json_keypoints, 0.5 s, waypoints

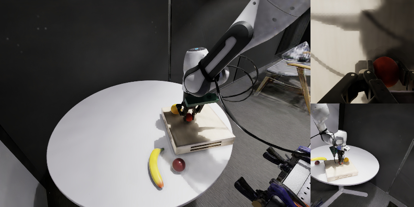R 613 54 74, 0 0 -100, 43 90 0, 41. Camera 220 526 585, 68 -46 -57, -59 -81 -4
{"arm": {"points": [613.6, 54.1, 194.5, 600.3, 26.7, 74.5, 626.3, 81.7, 74.4]}}

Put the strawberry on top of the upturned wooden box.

{"arm": {"points": [613.8, 54.8, 197.3, 596.3, 18.4, 77.3, 631.1, 91.4, 77.3]}}
